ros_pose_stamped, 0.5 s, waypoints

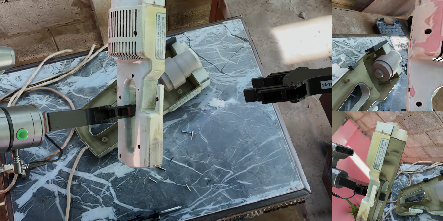R 353 -179 184, 30 84 -45, 53 -54 -66, 45. L 387 12 142, 13 -82 -56, -38 -56 74, 33. Camera 119 21 790, 36 -10 -93, -26 -96 0
right_pose: {position: {x: 0.3532, y: -0.1787, z: 0.1838}, orientation: {x: -0.834, y: -0.171, z: -0.271, w: 0.450}}
right_gripper: {position: 0.0450}
left_pose: {position: {x: 0.3868, y: 0.0116, z: 0.1417}, orientation: {x: 0.871, y: -0.140, z: 0.149, w: 0.446}}
left_gripper: {position: 0.0328}

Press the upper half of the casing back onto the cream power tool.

right_pose: {position: {x: 0.3847, y: -0.2238, z: 0.1615}, orientation: {x: -0.844, y: -0.374, z: -0.294, w: 0.248}}
right_gripper: {position: 0.0459}
left_pose: {position: {x: 0.4237, y: 0.0286, z: 0.1308}, orientation: {x: 0.907, y: -0.335, z: 0.148, w: 0.209}}
left_gripper: {position: 0.0152}
